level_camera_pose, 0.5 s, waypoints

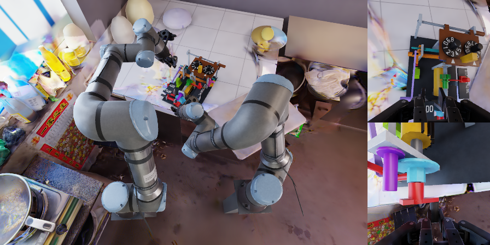R -62 1031 604, -33 84 44, 75 51 -42, 16. L -80 827 796, 35 92 17, 85 -24 -46, 27. Camera 1068, -2 89 47, 100 2 0
R485758401467584544575551458016 L480707449535592517585476454027

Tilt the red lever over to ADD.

R483758402467584544575551459000 L480707449536592517585476453027
